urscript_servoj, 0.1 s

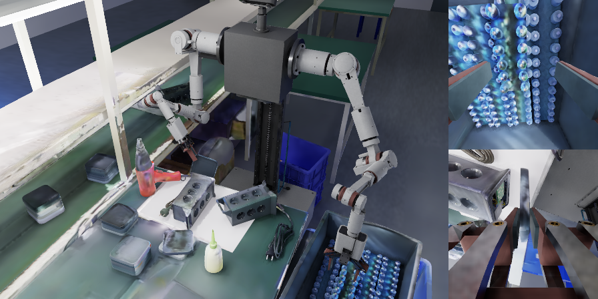R joints 102 -97 -74 -115 31 128 76, 294 -174 144, 2 57 -82, -94 -26 -20, 12. L joints -121 -57 114 -79 -39 97 -9, 577 580 91, 2 0 -100, -7 -100 -1, 78. Camera 1499 621 1166, -73 -39 -56, -47 88 0
servoj([1.7837, -1.6867, -1.2917, -2.0075, 0.5472, 2.2395, 1.3326]) # right
rq_move(215) # right
servoj([-2.1119, -0.9997, 1.9819, -1.3765, -0.6851, 1.6984, -0.1589]) # left
rq_move(2) # left

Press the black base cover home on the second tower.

servoj([1.7816, -1.6931, -1.2764, -1.9857, 0.5582, 2.2360, 1.3460]) # right
rq_move(255) # right
servoj([-2.0996, -0.9944, 1.9835, -1.4302, -0.6804, 1.7192, -0.1811]) # left
rq_move(3) # left
